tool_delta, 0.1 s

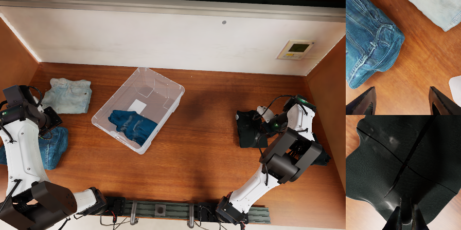R 428 805 326, -16 99 6, 84 10 54, 9. L -452 663 290, -27 91 30, 74 0 68, 50. Camera 893, 2 89 45, 100 -2 0

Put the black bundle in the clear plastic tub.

R532492419490504498491 L500500500500500500499
